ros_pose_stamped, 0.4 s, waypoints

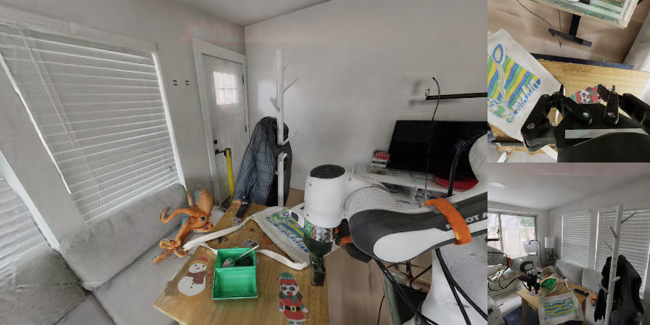R 341 96 73, 0 -4 -100, -25 97 -4, 79. Camera 320 491 576, 50 -79 -36, -86 -51 -6
pose: {position: {x: 0.3410, y: 0.0961, z: 0.0728}, orientation: {x: 0.124, y: -0.992, z: 0.021, w: 0.004}}
gripper: {position: 0.0792}

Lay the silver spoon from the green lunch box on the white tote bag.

pose: {position: {x: 0.4834, y: 0.0926, z: 0.1162}, orientation: {x: 0.309, y: -0.951, z: 0.004, w: -0.001}}
gripper: {position: 0.0443}
